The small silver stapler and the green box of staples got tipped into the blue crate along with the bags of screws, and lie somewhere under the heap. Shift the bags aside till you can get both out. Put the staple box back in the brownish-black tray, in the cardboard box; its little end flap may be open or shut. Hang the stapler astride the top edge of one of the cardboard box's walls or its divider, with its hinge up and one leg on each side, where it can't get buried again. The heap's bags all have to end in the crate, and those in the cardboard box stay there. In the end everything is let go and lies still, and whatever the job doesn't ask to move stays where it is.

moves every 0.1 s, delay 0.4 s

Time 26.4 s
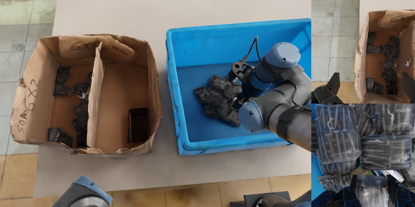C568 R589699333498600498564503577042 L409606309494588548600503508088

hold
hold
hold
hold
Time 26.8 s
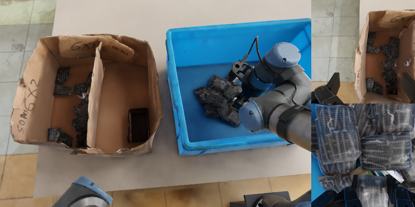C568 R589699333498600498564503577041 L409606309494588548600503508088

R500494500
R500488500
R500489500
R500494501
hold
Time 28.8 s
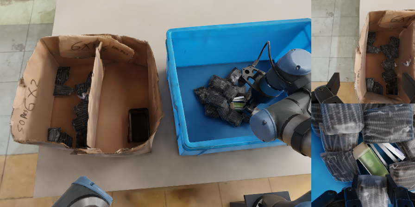C568 R596696326499600499564502577040 L409606309494588548600503508088

R506508494
R503510497
R500510499
R500506499500500500516
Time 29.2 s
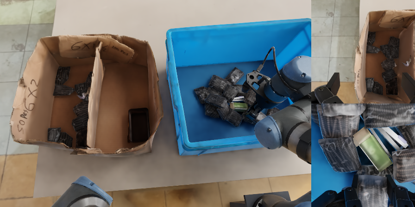C568 R600698322500600500564500577040 L409606309494588548600503508088

R500504499500500500516
R500501499500500499516
R501499499500500499510
R500493501
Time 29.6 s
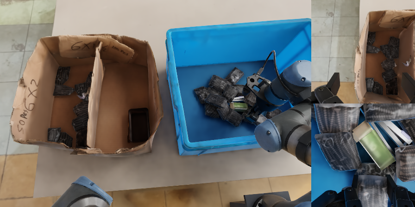C568 R601700321499600500564500577040 L409606309494588548600503508088

R499488504
R498484505
R499484505
R498484505
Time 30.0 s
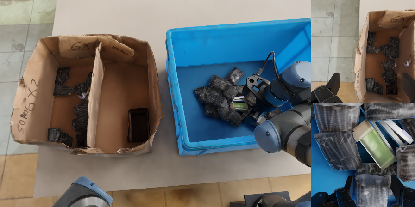C568 R601700321500600500564500577056 L409606309494588548600503508088

R499488504
R499494502
hold
hold
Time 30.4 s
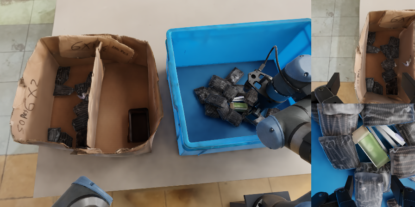C568 R600695323500600500564500577056 L409606309494588548600503508088

hold
R497501505500500500465
R494501510500500500465
R491502515500500500467
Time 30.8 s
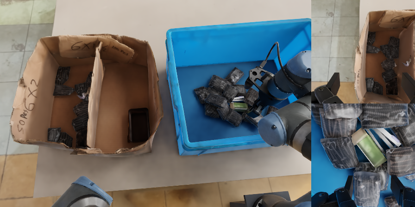C568 R600693323500600500564500577056 L409606309494588548600503508088

R491502515500500500482
R491502515
R491501514
R491502514
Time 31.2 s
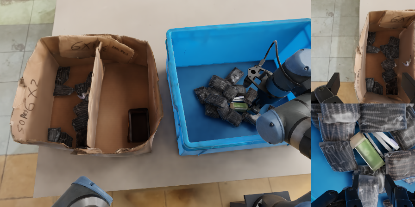C568 R599693326500600500564500577031 L409606309494588548600503508088

R492502512
R493504512500500500483
R493506512500500500483
R492509513500500500485
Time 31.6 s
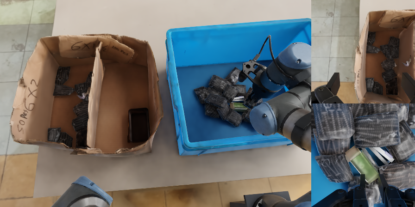C568 R596693331500600500564500577021 L409606309494588548600503508088

R492509512
R494506508
R497509504
R498513501
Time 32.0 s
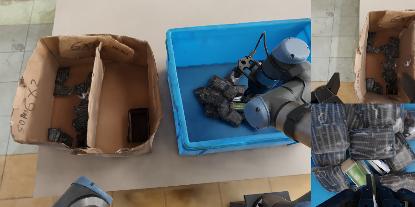C568 R593695335500600500564500577004 L409606309494588548600503508088

R499513500
R495507503
R491502506
R486501509
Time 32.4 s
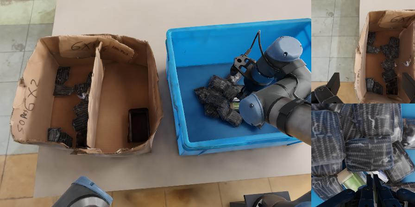C568 R591698338500600501564500577004 L409606309494588548600503508088

R486501508
R486501509
R487500508
R490500506
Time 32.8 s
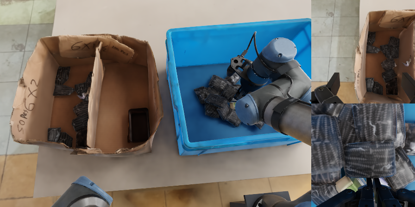C568 R589700340500600500564500577004 L409606309494588548600503508088

R492500505
R492501505
R490501506
R494501503
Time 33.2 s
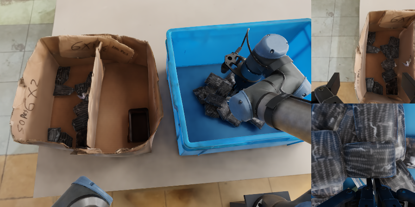C568 R585700343500600500564500577004 L409606309494588548600503508088

R498495501500500500514
R501489498500500500510
R503483497500500500509
R503483497
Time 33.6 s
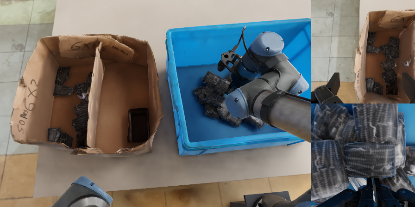C568 R582700344500600500564500577004 L409606309494588548600503508088

R503483498
R502489499
R501494499
R501499500
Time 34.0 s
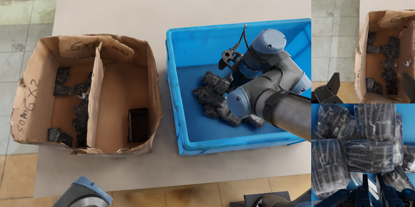C568 R583696344500600500564500577014 L409606309494588548600503508088

hold
hold
hold
hold
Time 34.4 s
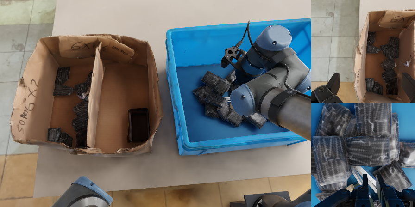C568 R583693343500600500564500577014 L409606309494588548600503508088

R501500498500498500500
R504499494500493500500
R508498488500485500500
R512497483500477500500
R515497480499472500500
R516497478499470500500
R516498478500471500500
R515498479500474500500
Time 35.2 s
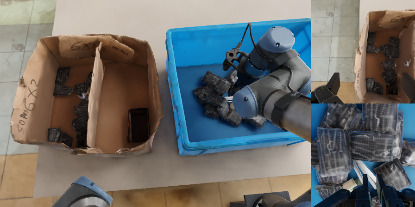C568 R585692341500600501554499584014 L409606309494588548600503508088

R512499484500479500500
R508500489500486500500
R504501494500493500500
R501501498
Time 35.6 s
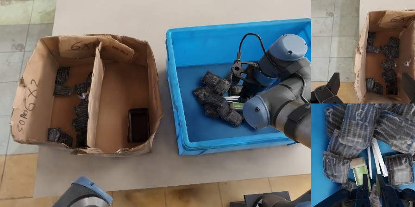C568 R590691334500600500521500598014 L409606309494588548600503508088

hold
hold
hold
R499506500498500500519
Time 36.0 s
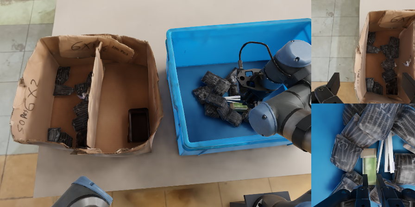C568 R593691330500600500505500600014 L409606309494588548600503508088

R499512501497500500519
R498517501496500500518
R499516501496500500506
R499513501
R500511501
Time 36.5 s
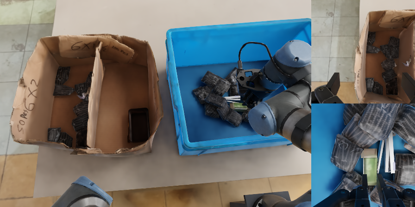C568 R593692330500600499505501600022 L409606309494588548600503508088

R500511500
R500512498
R500512498
R500512498
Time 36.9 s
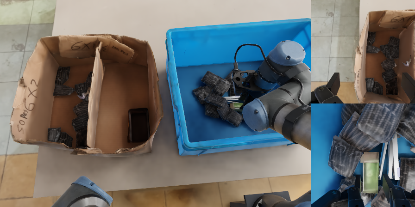C568 R592697330500600495505505600033 L409606309494588548600503508088

R501509499500500500466
R500504499500500500466
R500501499500500500468
R500501499500500500481
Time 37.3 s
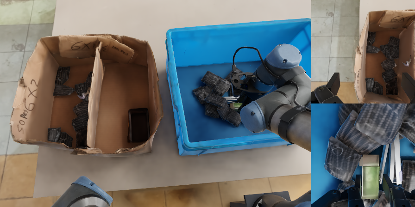C568 R592701330500600495505505600033 L409606309494588548600503508088

R500501499500500500481
R500501499500500500481
hold
hold
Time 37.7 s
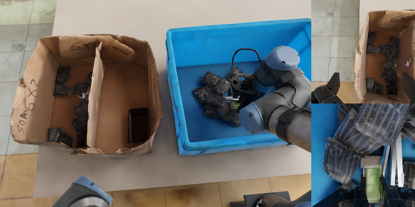C568 R592702330500600495505505600019 L409606309494588548600503508088

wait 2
R501495499
R501489499
R500483499
R500482500
R500488500
R500488500
R500487500
R499482501
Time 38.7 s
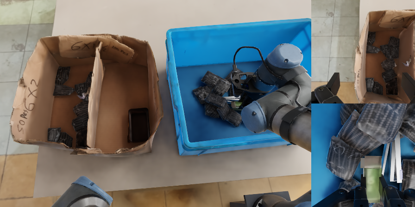C568 R592699330500600495505505600019 L409606309494588548600503508088

R500483501
R500488500
R500494500
hold
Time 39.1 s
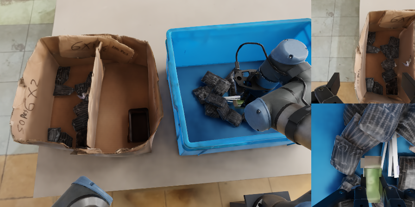C568 R592694330500600495505505600019 L409606309494588548600503508088

hold
hold
hold
R498498500
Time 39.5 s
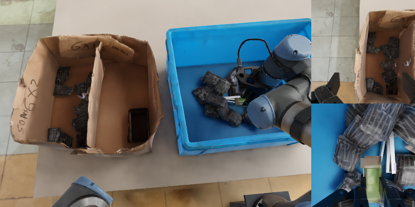C568 R592690330500600495505505600019 L409606309494588548600503508088

R492494503500502500490
R482487506500505499490
R472479510500508499490
R464472510500509498490
R457465510500511499490
R450460508500512498490
R445454506500514498490
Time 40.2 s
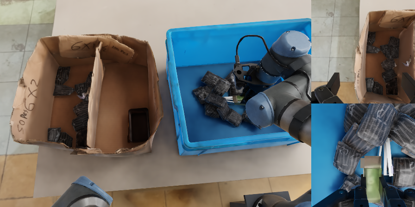C568 R588687331500600495508505600019 L409606309494588548600503508088

R442450501500515497490
R441446496500516498490
R441444490500516498490
R442443485501516498490
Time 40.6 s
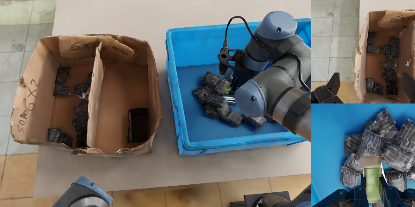C568 R573674335501600495522505597019 L409606309494588548600503508088

R445443480501516497490
R449444477501515497490
R455446475501514498490
R460450473501513498490
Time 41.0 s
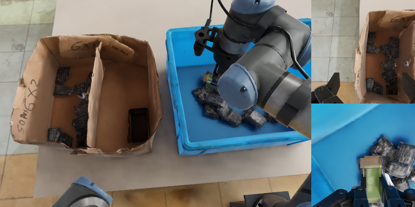C568 R551655333503600494541504591019 L409606309494588548600503508088

R467455473501513498490
R473460475501511498490
R480469479501509499490
R485477484501506499490
